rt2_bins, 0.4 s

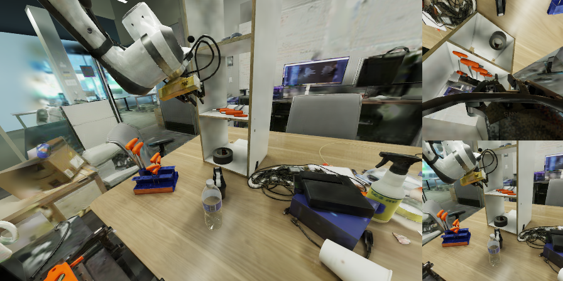R 687 123 396, 67 4 -74, -35 90 -26, 30. Camera 204 -281 487, 74 54 -41, 56 -83 -8

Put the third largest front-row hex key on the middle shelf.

0 116 130 131 127 130 127 159
